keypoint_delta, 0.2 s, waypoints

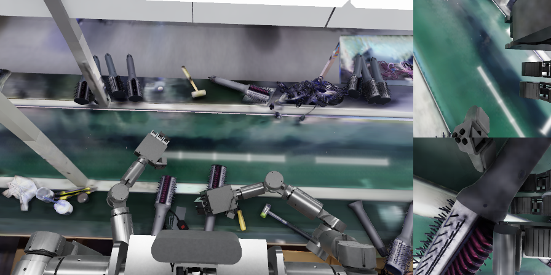R 52 1185 319, -6 97 23, 97 11 -22, 36, tips -59 -69 134, -70 -118 137, -41 -125 130, -6 -90 63. L -200 1095 519, -16 99 -2, 1 2 100, 62, tips -58 76 133, -68 144 127, -47 172 130, -11 105 33. Camera 1227, 2 87 48, 100 -2 0

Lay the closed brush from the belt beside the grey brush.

R499502501514501496487498502t500500500i500501500m500500500r500500500 L500500500500501504500500495t500501499i500500500m500500500r500500500
